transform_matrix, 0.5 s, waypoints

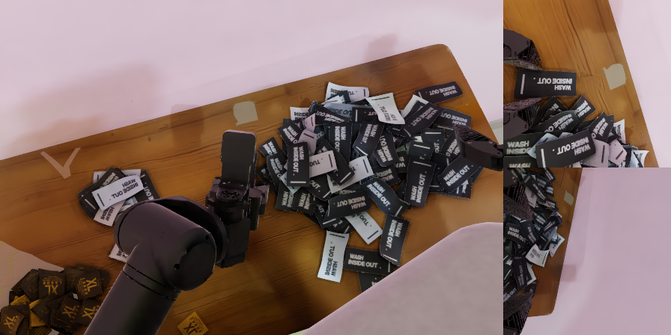R 372 -346 239, 78 20 -60, 25 -97 1, 92. L 435 -12 11, 51 -24 -83, -42 -91 0, 38. Camera 154 57 890, 33 -10 -94, -29 -96 0
right matrix: 0.575 0.252 0.778 0.372 0.157 -0.968 0.198 -0.346 0.803 0.008 -0.596 0.239; gripper: 0.092
left matrix: 0.750 -0.422 0.509 0.435 -0.347 -0.907 -0.241 -0.012 0.563 0.004 -0.826 0.011; gripper: 0.038

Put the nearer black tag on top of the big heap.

left matrix: 0.750 -0.424 0.508 0.435 -0.351 -0.906 -0.238 -0.012 0.561 0.000 -0.828 0.011; gripper: 0.053
